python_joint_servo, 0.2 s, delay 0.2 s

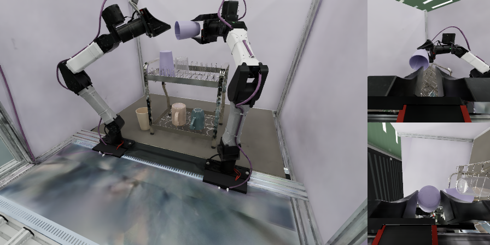R joints 27 84 116 -33 -28 84, 292 -43 562, 57 82 0, 6 -5 -100, 65. L joints -73 60 89 -7 -21 9, 155 41 578, 60 -72 36, -77 -64 0, 35. Camera -578 -304 584, 81 29 -51, 34 -94 0
right.servo_j([0.468, 1.462, 2.033, -0.573, -0.489, 1.468])
right.gripper.move(0.065)
left.servo_j([-1.274, 1.041, 1.552, -0.115, -0.372, 0.160])
left.gripper.move(0.035)

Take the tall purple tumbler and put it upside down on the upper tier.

right.servo_j([0.385, 1.480, 2.137, -0.727, -0.621, 1.145])
right.gripper.move(0.024)
left.servo_j([-1.058, 0.968, 1.646, -0.481, -0.278, 0.035])
left.gripper.move(0.036)
